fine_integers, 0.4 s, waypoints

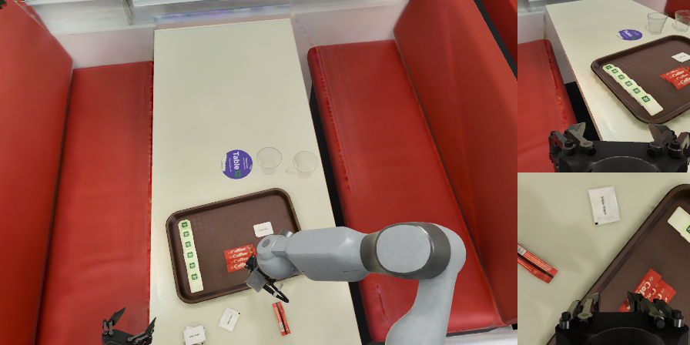R 422 32 75, 12 18 -98, 51 83 22, 39. L 293 337 125, 79 -20 -59, -25 -97 -1, 89. Camera 61 -6 1308, 50 3 -87, 4 -100 -1
42204,3166,7474,8347,29381,3194,3918,29320,33736,12500,26797,-3472,13722,8936

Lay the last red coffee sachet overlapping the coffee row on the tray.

38154,-411,7733,2089,30627,1537,4030,29320,33736,12501,26797,-3472,13722,8940
